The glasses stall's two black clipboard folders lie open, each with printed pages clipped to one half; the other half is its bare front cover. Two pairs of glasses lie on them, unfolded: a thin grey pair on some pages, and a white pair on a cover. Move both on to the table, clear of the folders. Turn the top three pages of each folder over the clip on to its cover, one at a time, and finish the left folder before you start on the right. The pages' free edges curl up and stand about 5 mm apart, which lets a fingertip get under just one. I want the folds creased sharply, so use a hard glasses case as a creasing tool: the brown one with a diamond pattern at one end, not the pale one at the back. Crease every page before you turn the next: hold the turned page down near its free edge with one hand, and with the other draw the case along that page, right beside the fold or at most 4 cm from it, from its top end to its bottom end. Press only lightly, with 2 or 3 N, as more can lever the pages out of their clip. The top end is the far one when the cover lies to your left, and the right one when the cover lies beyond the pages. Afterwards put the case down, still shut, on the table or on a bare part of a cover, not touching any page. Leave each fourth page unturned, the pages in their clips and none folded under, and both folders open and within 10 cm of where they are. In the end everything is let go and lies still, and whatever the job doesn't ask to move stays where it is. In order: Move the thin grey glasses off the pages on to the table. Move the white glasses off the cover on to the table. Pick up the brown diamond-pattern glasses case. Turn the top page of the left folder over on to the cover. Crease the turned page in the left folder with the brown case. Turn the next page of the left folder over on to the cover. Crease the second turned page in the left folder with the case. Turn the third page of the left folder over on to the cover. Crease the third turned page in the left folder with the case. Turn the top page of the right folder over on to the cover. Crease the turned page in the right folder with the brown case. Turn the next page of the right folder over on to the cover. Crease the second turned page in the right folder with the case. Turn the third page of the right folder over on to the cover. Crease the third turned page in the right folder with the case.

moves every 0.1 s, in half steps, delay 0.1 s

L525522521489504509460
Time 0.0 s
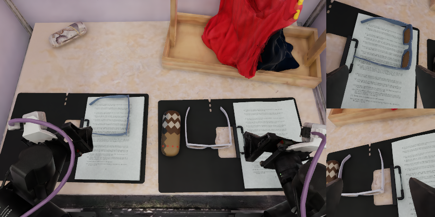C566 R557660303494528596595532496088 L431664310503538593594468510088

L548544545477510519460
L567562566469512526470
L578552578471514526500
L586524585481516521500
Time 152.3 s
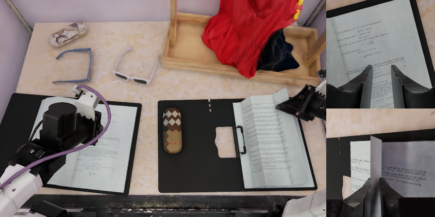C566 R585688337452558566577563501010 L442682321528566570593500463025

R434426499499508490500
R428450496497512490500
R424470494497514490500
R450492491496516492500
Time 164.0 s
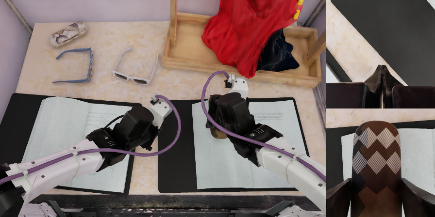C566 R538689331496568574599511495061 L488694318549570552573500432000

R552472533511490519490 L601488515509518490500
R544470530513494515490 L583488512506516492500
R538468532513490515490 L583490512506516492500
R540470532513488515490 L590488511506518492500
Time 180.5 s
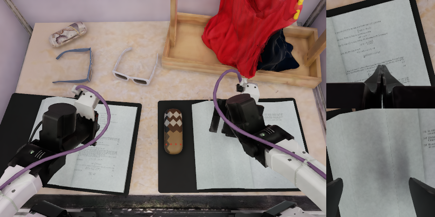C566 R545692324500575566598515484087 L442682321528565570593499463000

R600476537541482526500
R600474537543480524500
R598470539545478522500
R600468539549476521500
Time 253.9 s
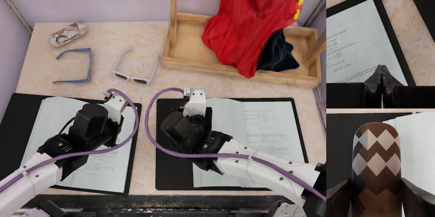C566 R514688324504563578600500495061 L460688320537569562586500449000

R538468536509490521490 L577488514508510494500
R556476535507490520490 L595492515506514494500
R546474532509492517490 L580492510506512492500
R540470534511490517490 L578492510506510492500
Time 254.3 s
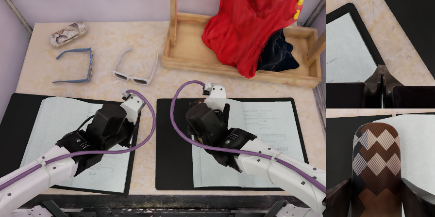C566 R526689326502565576600505493061 L471690320541569560582501443000

R538470538513488517490 L582490510506512492500
R554474539511488519490 L600492511506514492500
R544470538513490515490 L582492506504512492500
R540466538513486515490 L580494506504512494500
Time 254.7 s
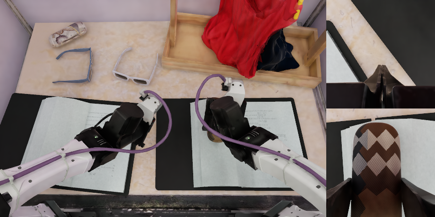C566 R536690329500567574599510491061 L482692321546568557577500437000

R540466540515484517490 L582494506504514494500
R556470541513486517490 L600496507504518494500
R544470536515488513490 L582496500504514494500
R538468538517484513490 L582496496504516494500
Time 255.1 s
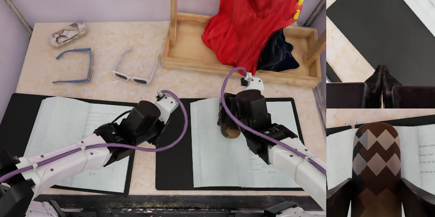C566 R547690331497569572598516488061 L492693322550568554573500432000

R540468538517482513490 L584496498504518494500
R560468543517484515490 L602498501504520494500
R550466543517488511490 L582498498504518494500
R526480547520484507490 L582500494502520496500
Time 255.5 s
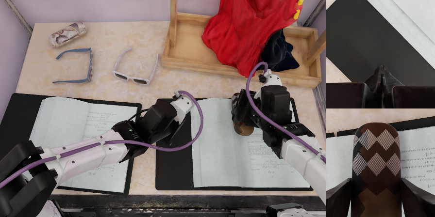C566 R558691333495570571597521486061 L503695322553568551569500427000

R507492554520480505490 L586498495502522496500
R511500565520480505490 L604498496502526496500
R515488559522486503490 L581502488502522498500
R507490560526486501490 L573518482500522500500
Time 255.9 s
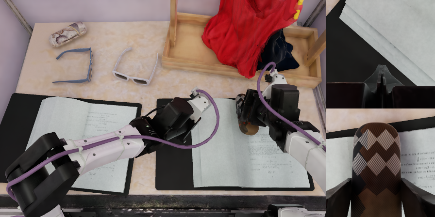C566 R562696335490573568596524488061 L516696324558566547563500422000

R497490564530486502490 L569528484500522500500
R495496564528486499490 L573528490500520500500
R497494550524488499490 L551536489500516498500
R498484538522490499490 L529534487502512498500
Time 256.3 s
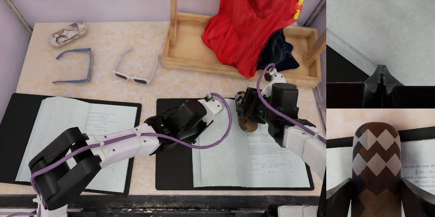C566 R562700339488570570596526490061 L524701323561567542557500418000

R495480528520490499490 L515528489502508496500
R497478526518490499490 L511524489502508496500
R497478524518490499490 L503534486500506498500
R497478524518490499490 L499538484500506500500
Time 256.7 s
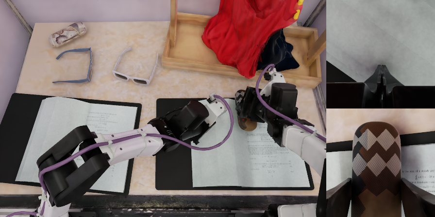C566 R562700340488569571596526491061 L526703324563566542556500417000

R497480524516492501490 L499540482498506502500
R499482520514494501490 L499540482498506502500
R501484516510498501490 L497540482498506502500
R501490510506500500490 L495542482498506504500
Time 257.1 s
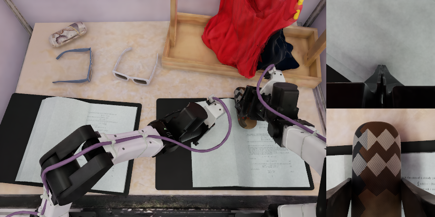C566 R562698342485565574596526496061 L526706324564564543556500417000

R500494506 L493546480496506506500
L491544478496506506500
L489544475494506508500
L487544473493506510500
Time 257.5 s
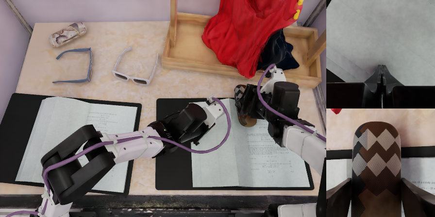C566 R562698343485564576596526497061 L527706324565562544556499417000

L487546473493506512500
L487546473493506512500
L485544473493506512500
L483544477493506512500
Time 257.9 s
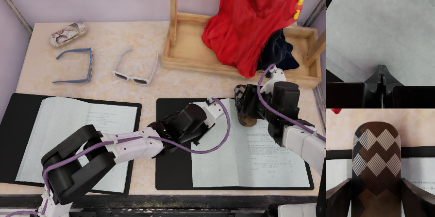C566 R562698343485564576596526497061 L527706325566561544556500417000

L483544479491504512500
L481544479491504512500
L481544479491504512500
R502510500 L481544479491504512500
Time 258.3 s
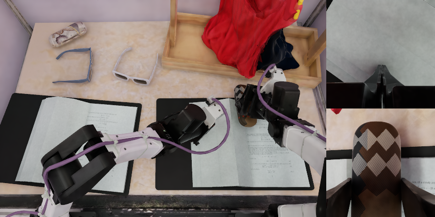C566 R562698343485564576596526497061 L528706325566560544556500417000

R502522500 L481544477491504514500
R504532500 L481544477491504514500
R506534502 L481544477489504513500
R506534498 L481544479489504513500
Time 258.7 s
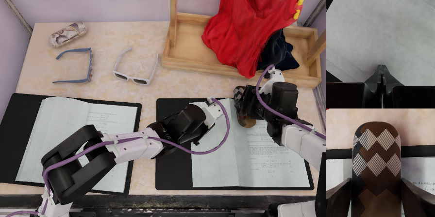C566 R562700344485565575596526497061 L528706325567560544555500417000

R504534492 L481544479489504513500
R501536480 L481544477489504513500
R498534470 L481544477489504513500
R496534454492500500490 L481544477489504513500
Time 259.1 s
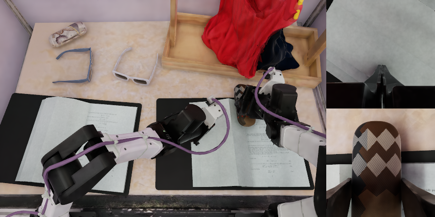C566 R562701345485561578596526498061 L528706325567560544555500417000

R495532438490500499490 L481544477489502513500
R492532417484502499490 L481544477489504513500
R491538401482500501490 L481544477489504513500
R488540395480500501490 L479544477489502513500
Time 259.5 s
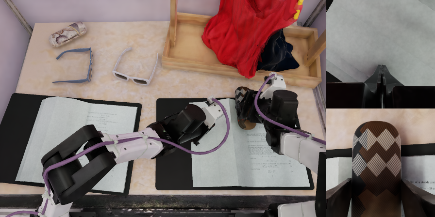C566 R563701341487559580597526497061 L528706325567560544555500417000

R484546395480498501490 L481544477489502513500
R484554393478498503490 L481544477489502513500
R482560391476498503490 L479544477489502513500
R480566387468496504490 L479544479489502513500
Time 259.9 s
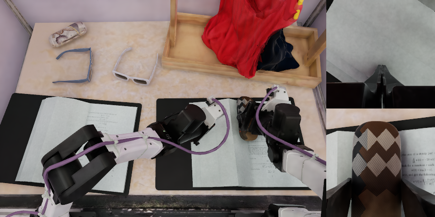C566 R563701332488558580597525496061 L528706325567560544555500417000

R478566381460494504490 L479542479489502513500
R475566374450490505490 L479542479489502513500
R473570364442488505490 L479544479489502513500
R471564358438484505490 L479544479489502513500
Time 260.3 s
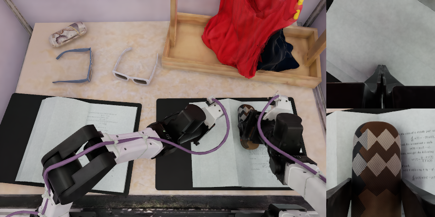C566 R563701324489561579597525494061 L528706325567560544555500417000

R468558354436482507490 L479542479489502513500
R466556348432478506490 L479544479489502513500
R467556370440480507490 L479542479489502513500
R467554370440478507490 L479542479489502513500
